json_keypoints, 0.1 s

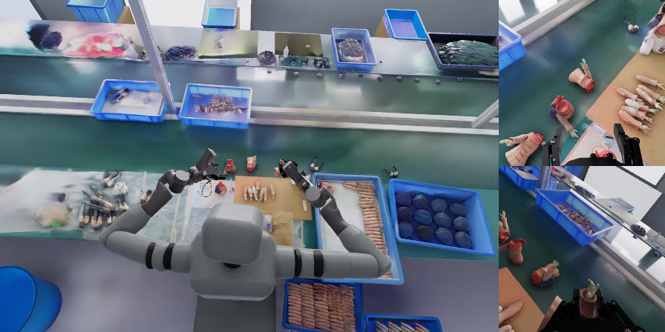R 497 -192 196, 80 50 -33, 60 -71 37, 18. L 467 102 153, 55 -61 -58, -74 -67 0, 69. Camera -167 -36 1328, 49 0 -87, 5 -100 2
{"right": {"points": [401.7, -252.3, 236.4, 485.9, -178.5, 189.1, 509.0, -205.7, 203.5]}, "left": {"points": [401.0, 175.2, 222.0, 433.5, 72.5, 152.9, 499.6, 132.0, 152.8]}}

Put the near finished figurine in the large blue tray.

{"right": {"points": [383.2, -278.7, 234.5, 476.7, -217.2, 189.7, 487.8, -232.0, 197.3]}, "left": {"points": [401.1, 175.3, 222.0, 433.1, 72.1, 152.9, 500.1, 132.4, 152.7]}}
